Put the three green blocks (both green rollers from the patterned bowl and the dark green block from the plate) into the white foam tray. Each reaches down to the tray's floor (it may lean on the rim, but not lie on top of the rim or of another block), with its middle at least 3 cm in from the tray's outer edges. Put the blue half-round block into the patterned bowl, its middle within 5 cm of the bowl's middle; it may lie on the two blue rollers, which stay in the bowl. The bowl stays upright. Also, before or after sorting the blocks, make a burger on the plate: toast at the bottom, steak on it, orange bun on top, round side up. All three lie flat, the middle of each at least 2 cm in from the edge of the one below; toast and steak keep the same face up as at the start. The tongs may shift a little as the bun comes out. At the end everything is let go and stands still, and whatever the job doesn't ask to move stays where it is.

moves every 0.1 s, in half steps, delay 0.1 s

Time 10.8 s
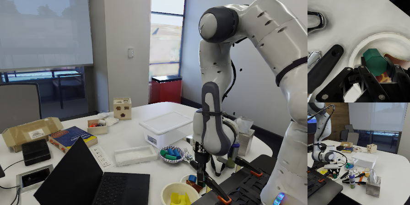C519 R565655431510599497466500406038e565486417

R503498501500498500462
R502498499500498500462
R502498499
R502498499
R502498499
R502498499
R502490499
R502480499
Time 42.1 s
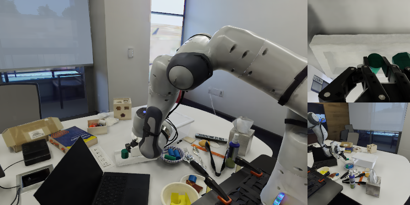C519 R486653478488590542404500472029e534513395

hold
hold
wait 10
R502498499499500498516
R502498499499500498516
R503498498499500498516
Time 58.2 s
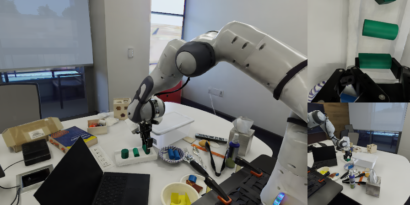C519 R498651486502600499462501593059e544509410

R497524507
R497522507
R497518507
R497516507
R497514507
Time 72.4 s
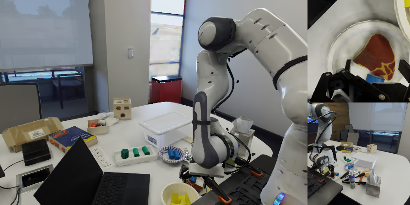C519 R556661426495600501400495506087e566496424

R502498496
hold
hold
hold
hold
R500502500500500500460
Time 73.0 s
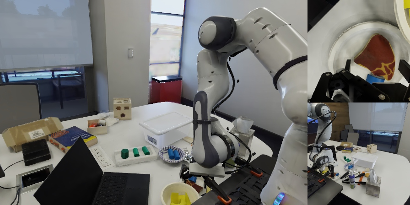C519 R556660426495600501400495506087e566495424

R500502500500500500460
R500502500500500500460
R500502500500500500460
R500502500500500500460
R500502500500500500460
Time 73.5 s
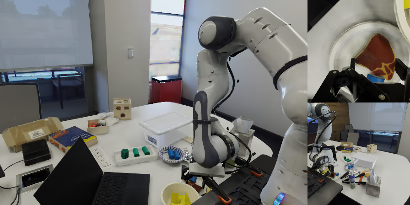C519 R556660426495600501400495506073e566495423

R500502500500500500460
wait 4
R500492500
R500482500
R501454502
R499428503
R489414520501494497490
R479406533501488497490
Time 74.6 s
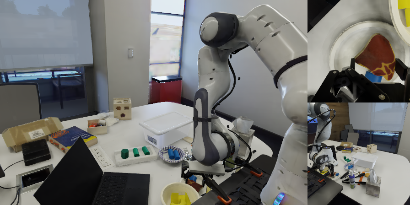C519 R556657426495600500400495506073e567491422

R462418550502484496490
R450432558502480496490
R438456562504478495490
R428474566504476495490
R422494563505476494490
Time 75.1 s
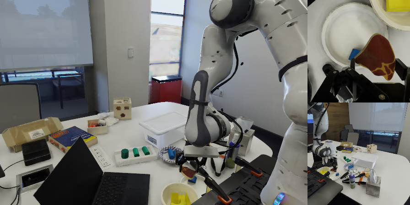C519 R548645435496600500400496495073e569478414

R418508561505476494490
R417526552507476496490
R418542546507476496490
R442544535505482497490
R458556531504484495490
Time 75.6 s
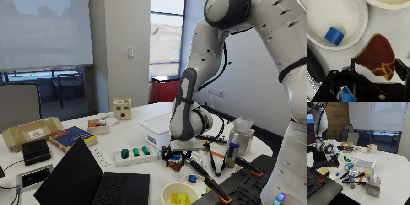C519 R533644442497600501402497481073e563479410

R472562526504484495490
R478558525504486495490
R483556521505488497490
R486552519505490497490
R491544518505490497490
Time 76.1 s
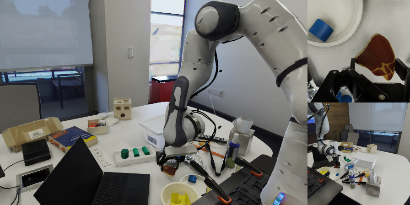C519 R528652444498600501403499475073e558486411

R494540519506492498490
R494536519506494498490
R495530518506494501490
R494528516506494501490
R494528516506494501490
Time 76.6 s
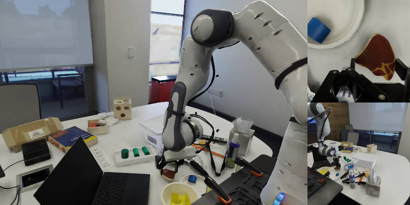C519 R528657444500600501404500473073e556491413

R494526516506496501490
R494524519507496500490
R494520519508496502490
R492516517508496502490
R494514516507496503490
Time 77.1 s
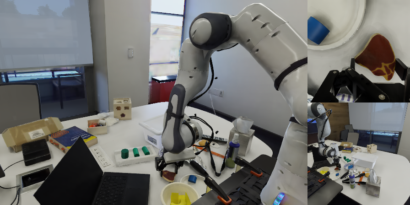C519 R528659444500600501404500473073e555493413

R494512516506496501490
R494510516506496501490
R496510512506498501490
R498508508
R498506501
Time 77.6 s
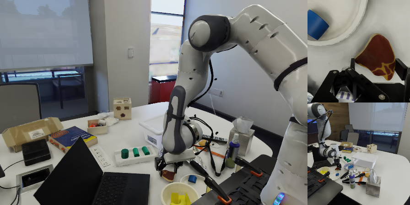C519 R528660446499600503404500471073e554494414

hold
hold
hold
hold
R501496502
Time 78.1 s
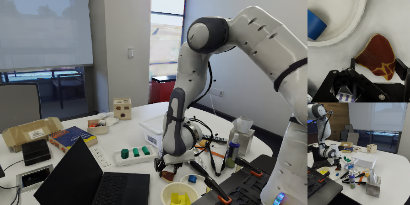C519 R527661446499600504404500471073e553495413

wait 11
R502500496
R502500496
R502500496499500498515
R502500496499500498515
R502500496499500498515
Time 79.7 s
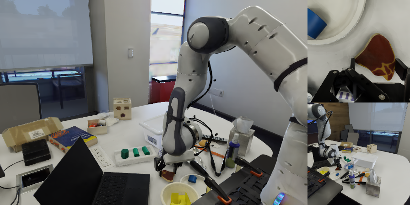C519 R527661446499600504404500472076e554495413

R502500496499500498509
hold
hold
hold
hold
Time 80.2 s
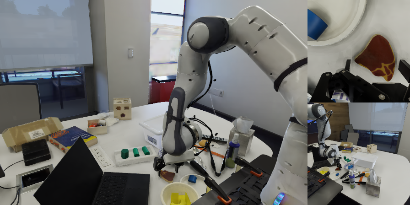C519 R527661446500600503404500472087e554495413

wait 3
R502490499
R503480501
R503456501
R503434501
R511422498502486496500
R517416493502470492500
